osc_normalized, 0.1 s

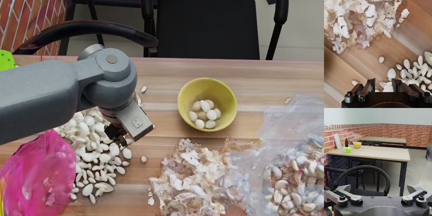R 423 -323 310, 93 28 -24, 29 -96 2, 103. L 467 169 76, 6 -5 -100, -69 72 -8, 32. Camera 105 50 945, 46 6 -88, 13 -99 0

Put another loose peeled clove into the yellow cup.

[0.000, 0.000, 0.000, 0.000, 0.000, 0.000, -1.00, -0.009, 0.017, -0.024, -0.003, -0.005, -0.001, 0.39]
